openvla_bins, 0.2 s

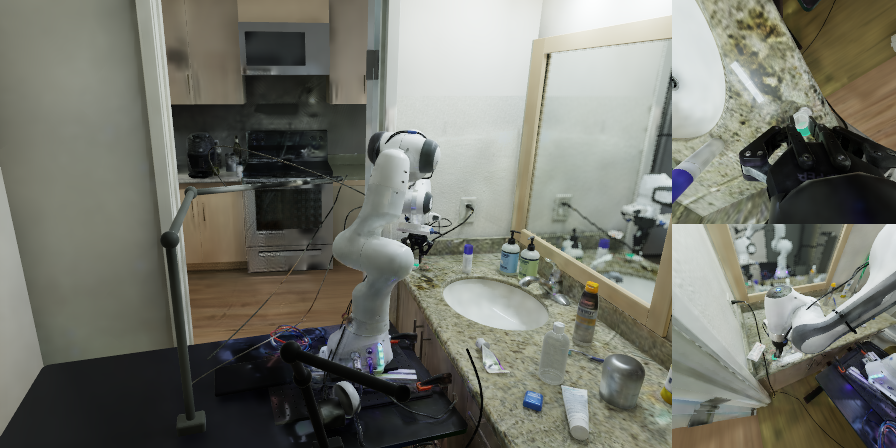R 335 149 1854, 0 96 29, -88 -14 45, 29. Camera 744, 0 -95 -30

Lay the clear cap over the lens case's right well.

123 132 132 128 128 128 1
